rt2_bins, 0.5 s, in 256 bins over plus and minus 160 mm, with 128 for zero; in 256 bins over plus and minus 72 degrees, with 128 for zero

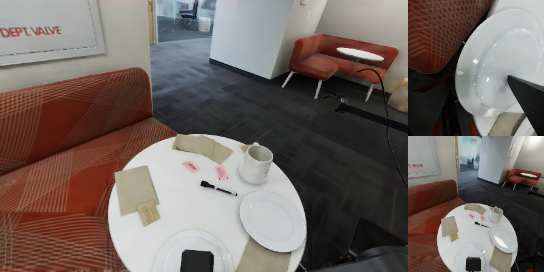R 349 205 6, 26 -31 -91, 59 -70 40, 85. Camera 295 318 522, 48 -64 -60, -74 -66 11

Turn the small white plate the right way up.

0 133 123 129 128 128 128 52
